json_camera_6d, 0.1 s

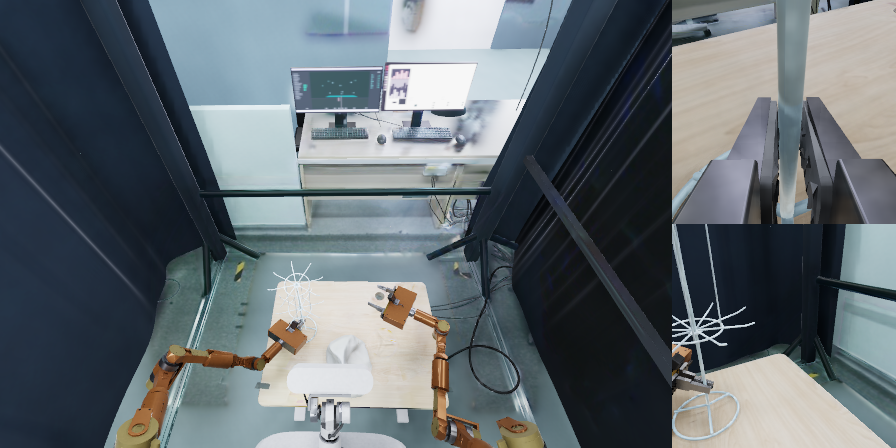R 166 298 1285, -87 -34 35, 49 -63 60, 84. L -159 458 1453, 52 -37 77, 84 40 -38, 6. Camera 1450, -2 -68 -73
{"right": {"position": [0.166, 0.298, 1.285], "rotation": [-0.017, -0.695, -0.719, 0.490, -0.632, 0.600], "gripper": 0.084}, "left": {"position": [-0.159, 0.458, 1.453], "rotation": [0.165, -0.838, -0.520, 0.836, 0.398, -0.377], "gripper": 0.006}}

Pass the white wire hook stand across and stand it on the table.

{"right": {"position": [0.165, 0.300, 1.288], "rotation": [-0.012, -0.701, -0.713, 0.491, -0.625, 0.606], "gripper": 0.084}, "left": {"position": [-0.159, 0.460, 1.456], "rotation": [0.163, -0.832, -0.530, 0.823, 0.411, -0.392], "gripper": 0.000}}
